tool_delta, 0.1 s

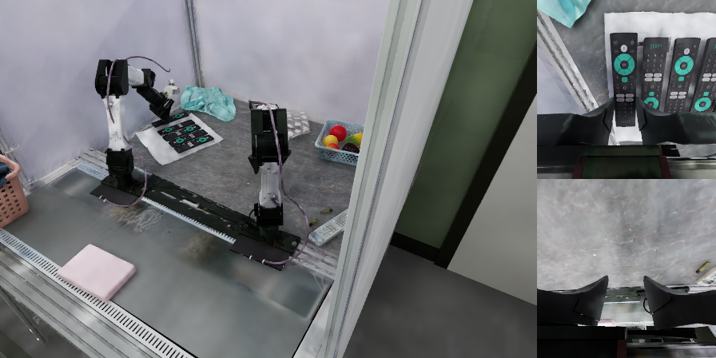R -12 811 1022, 10 99 13, 81 0 -59, 69. L -490 853 1488, 43 83 35, 62 1 -79, 44. Camera 902, 0 64 77, 100 0 0

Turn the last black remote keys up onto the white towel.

R500500500500500500501 L492499511499499499456
